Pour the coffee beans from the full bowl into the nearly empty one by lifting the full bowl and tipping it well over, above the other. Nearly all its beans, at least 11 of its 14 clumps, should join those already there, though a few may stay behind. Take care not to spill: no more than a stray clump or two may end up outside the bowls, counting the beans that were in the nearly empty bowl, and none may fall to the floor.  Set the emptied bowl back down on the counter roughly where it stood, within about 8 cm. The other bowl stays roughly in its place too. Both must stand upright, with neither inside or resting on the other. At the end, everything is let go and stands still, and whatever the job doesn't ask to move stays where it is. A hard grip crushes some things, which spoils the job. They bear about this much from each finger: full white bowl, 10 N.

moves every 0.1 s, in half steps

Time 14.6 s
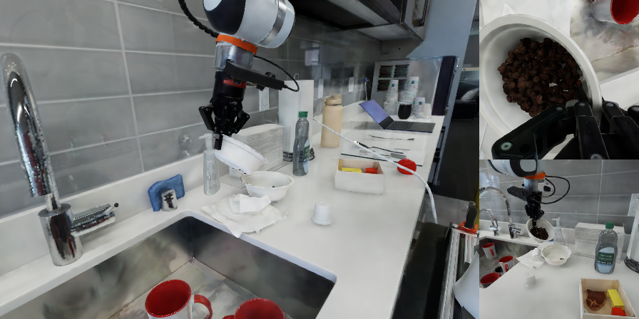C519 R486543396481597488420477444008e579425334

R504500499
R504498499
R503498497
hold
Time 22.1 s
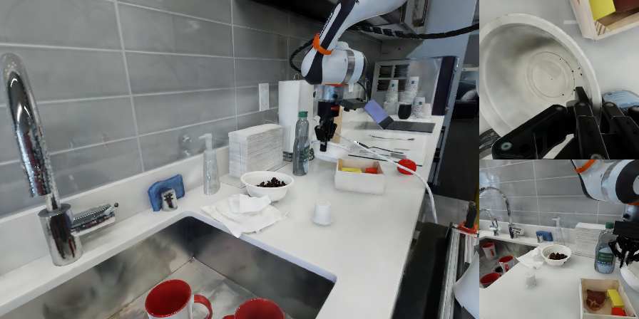C519 R574568468496600498433496426008e589440369

R531534525526500472500
R534530520526502472500
R537526521526502474500
R539524521526504474500
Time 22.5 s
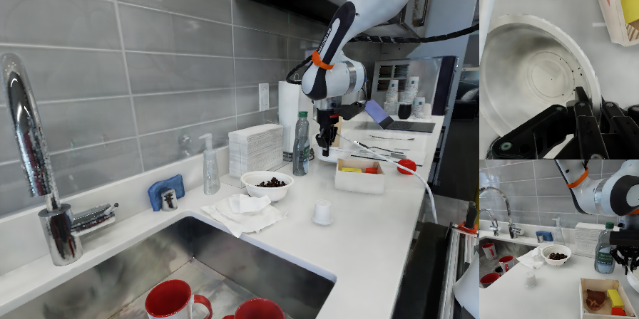C519 R578573472509599511434514426008e586442370

R541524522526504474500
R541524522526504474500
R539526521525504477500
R539528521525504477500
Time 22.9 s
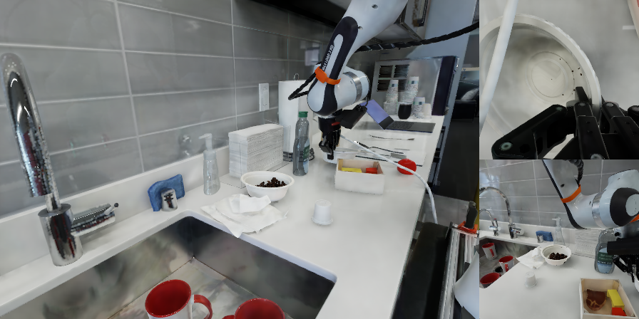C519 R585577476521595522435530430008e581444371

R534524518523504484500
R529522515522504488500
R518512512517502493500
R512506505511502495500
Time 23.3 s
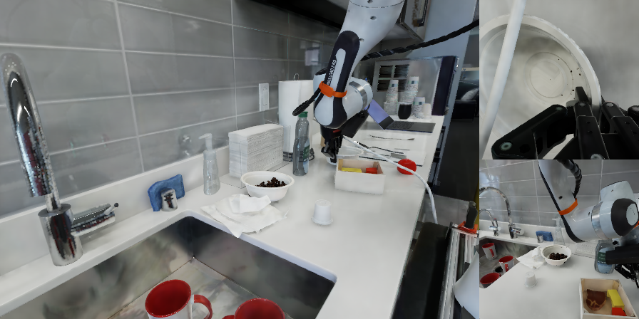C519 R588581478526592529436539434008e577447373

R507500502507502496500
R506500500505500497500
R506500500
R506498500
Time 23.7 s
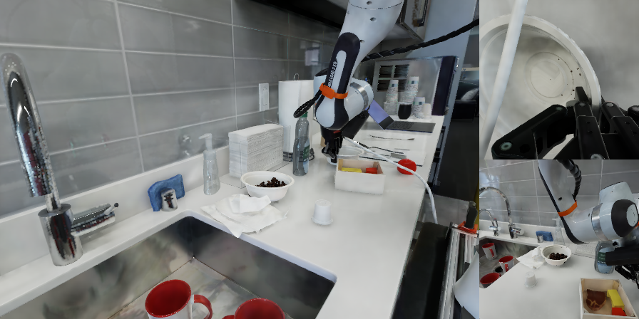C519 R589581478527592530436540434008e577447373

R504498499
hold
hold
hold
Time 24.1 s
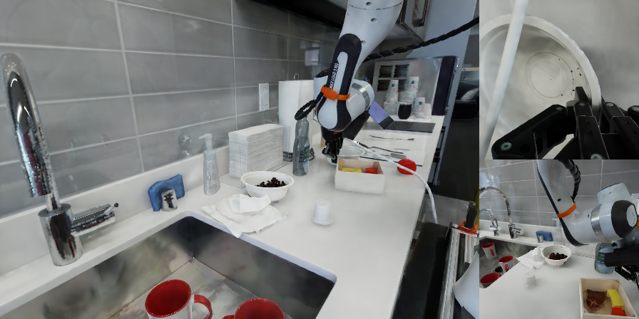C519 R589581478527591531436542435008e576447373

hold
hold
hold
R500498500500500500518
R500498500500500500518
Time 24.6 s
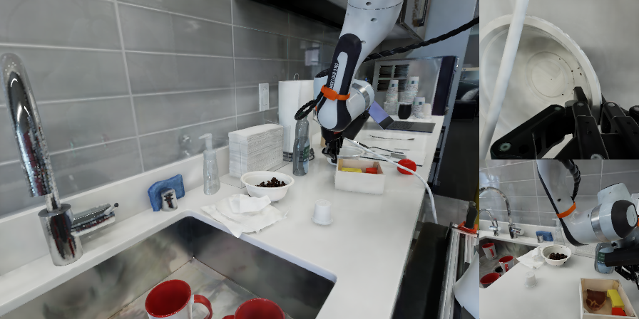C519 R589581478527591532436542435015e576447373

R500498500500500500516
R500498500500500500506
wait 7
R495486495498500499500
R491472490495500497500
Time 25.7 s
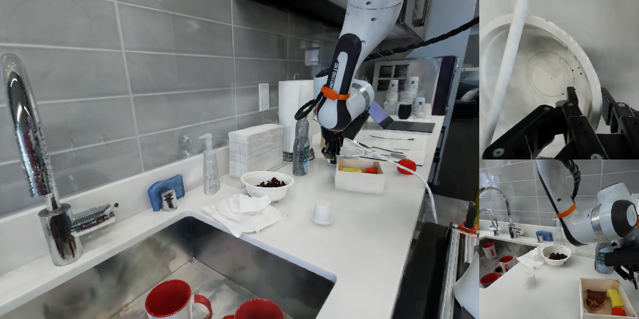C519 R589580478527591532437542435026e576446372

R484440477492500500500
R478414464488502501500
R486386454482500509500
R493368444476498517500
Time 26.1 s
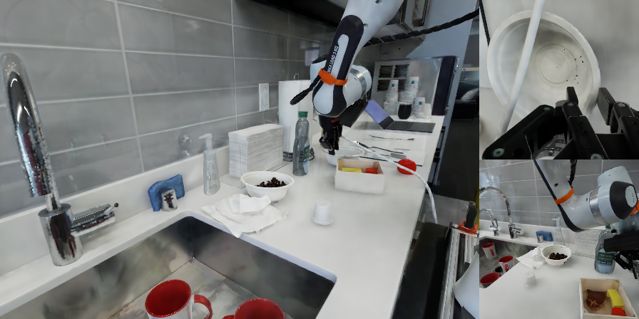C519 R586569477527592529435539435026e579440366

R506368438473498522500
R515376440473496524500
R513404447479496520500
R504432453482494517500
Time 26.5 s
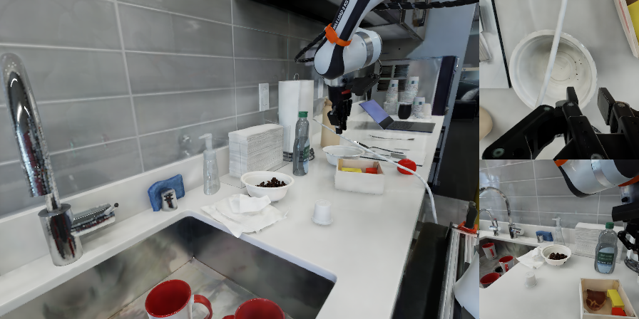C519 R590550472520596520432528433026e587432356

R492468463485494512500
R486492473488494509500
R484506479489494507500
R485510483491496506500
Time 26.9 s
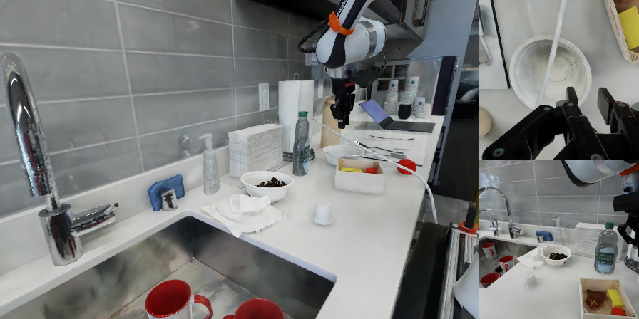C519 R590546469518597518432525431026e589430352

R488510485491496506500
R488508487491496506500
R491506490493496506500
R495502495
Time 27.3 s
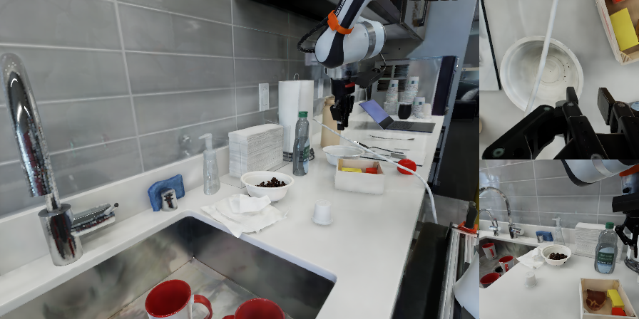C519 R589547468515598515432521430026e589430353

hold
hold
hold
R499498502
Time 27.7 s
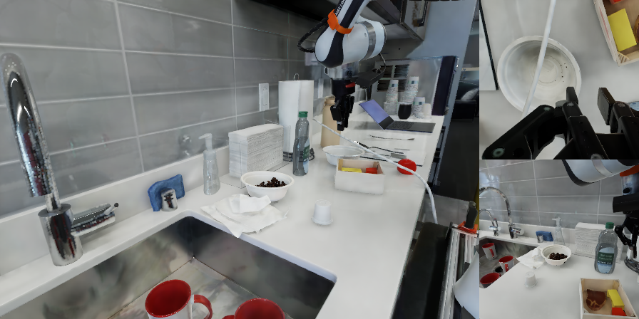C519 R589547467514598515432520429026e589430353

R501496504
R501496504
hold
hold
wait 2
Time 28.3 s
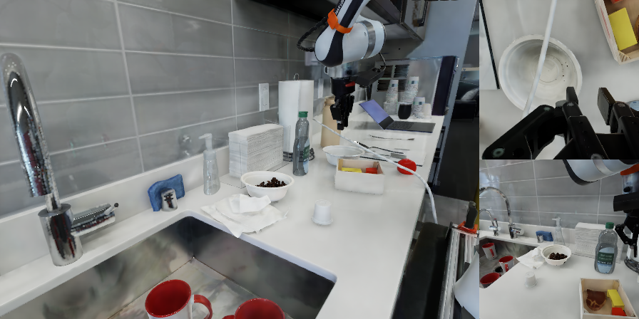C519 R589547468514598515432520429026e589430353

hold
hold
hold
hold
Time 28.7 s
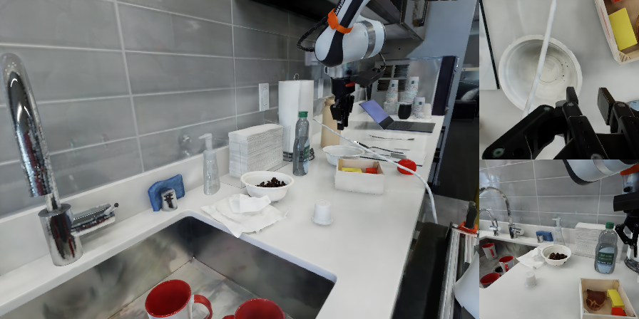C519 R589547468514598515432520429026e589430353

hold
hold
hold
hold
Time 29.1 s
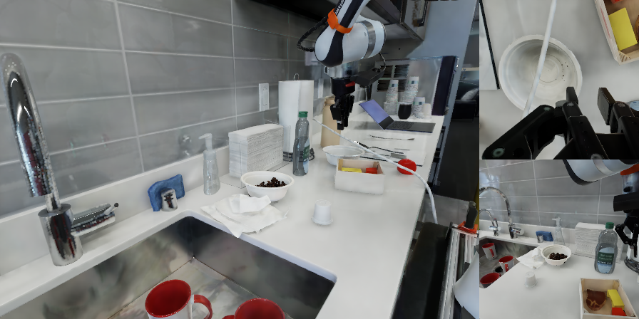C519 R589547468514598515432520429026e589430353

hold
hold
hold
hold
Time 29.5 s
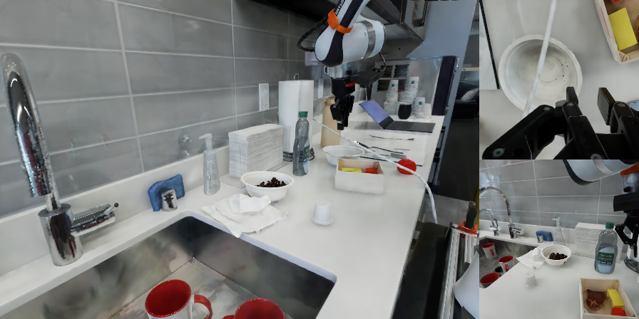C519 R589547468514598515432520429026e589430353

done
